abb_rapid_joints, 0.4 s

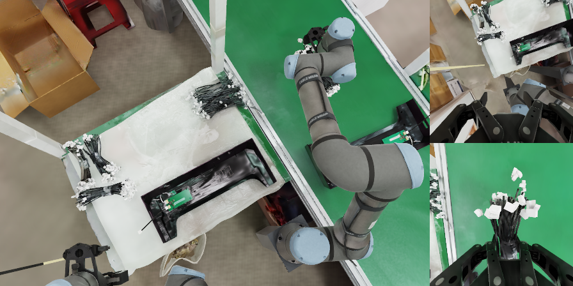R joints -115 -118 -85 -66 90 -26, 543 -676 131, 1 0 -100, 0 -100 0, 45. L joints -50 -53 -102 -115 90 60, 241 296 419, 0 -1 -100, -34 -94 0, 87. Camera 216 -30 1421, 20 -11 -97, -49 -87 0
T_ROB_R: MoveAbsJ [-115.5,-118.5,-84.9,-66.3,90.2,-25.8], vmax, fine, tool0;
T_ROB_R: g_MoveTo 45.0;
T_ROB_L: MoveAbsJ [-50.1,-53.2,-101.6,-115.1,89.7,59.8], vmax, fine, tool0;
T_ROB_L: g_MoveTo 86.8;

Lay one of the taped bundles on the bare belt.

T_ROB_R: MoveAbsJ [-124.7,-131.9,-70.6,-67.5,90.2,-35.0], vmax, fine, tool0;
T_ROB_R: g_MoveTo 5.2;
T_ROB_L: g_MoveTo 87.6;
